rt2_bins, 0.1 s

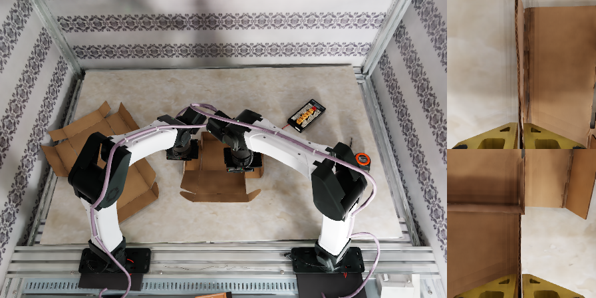R 242 -69 119, 9 -7 -99, 4 -100 8, 1. L 332 124 44, 26 6 -96, -1 -100 -7, 1. Camera -179 -23 966, 50 1 -87, 0 -100 -2

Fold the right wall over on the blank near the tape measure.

0 126 128 127 128 121 128 255 128 128 128 128 128 128 255
